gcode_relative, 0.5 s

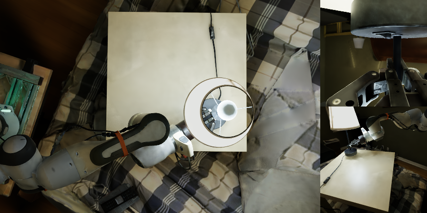R 831 348 535, 61 73 -31, -77 64 0, 11. Camera 651 227 1895, -1 5 -100, 95 33 0

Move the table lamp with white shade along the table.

G91 G1 X0.7 Y-0.2 Z-0.1 A0.0 B0.0 C0.0 S0.0
